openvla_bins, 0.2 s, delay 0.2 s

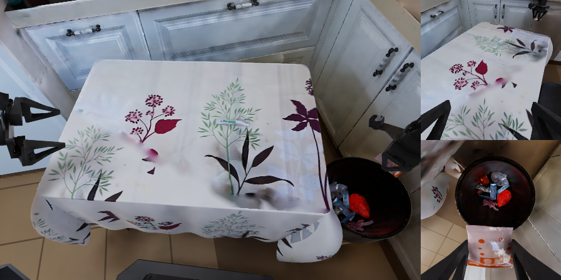R 477 56 685, 3 53 85, 73 -60 34, 52. L -355 -27 600, 85 -11 52, 40 77 -49, 99. Base. Camera 677, -4 -53 -85

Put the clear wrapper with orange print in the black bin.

128 128 128 127 128 128 190 128 128 128 128 128 128 253 128 128 128
